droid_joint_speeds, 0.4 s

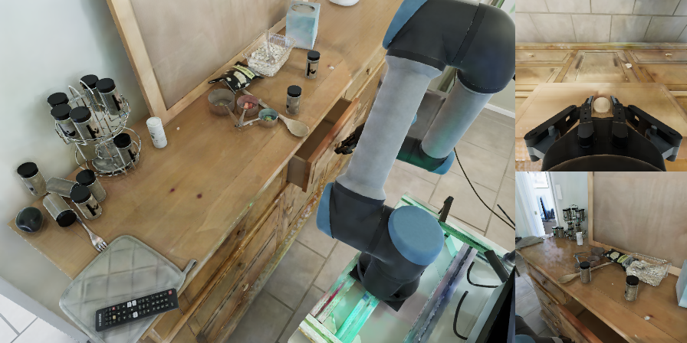R joints -256 -52 132 -172 -57 95, 366 -364 107, 54 9 -84, -16 99 0, 34. Camera 3 480 1054, 42 -46 -78, -73 -68 0

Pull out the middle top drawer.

[-0.14, -0.04, 0.06, 0.08, 0.00, -0.17, 1.00]
